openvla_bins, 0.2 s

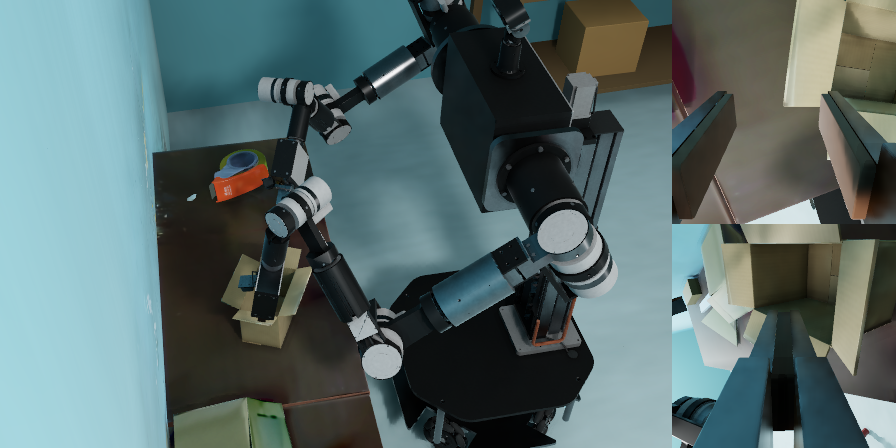R -123 -8 1917, -19 97 -14, 15 17 97, 0. L -142 166 1737, -16 58 80, 10 -80 60, 35. Base. Camera 1516, 0 -72 -69

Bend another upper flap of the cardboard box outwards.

127 105 130 136 129 126 0 139 126 120 146 110 128 124 128 128 128
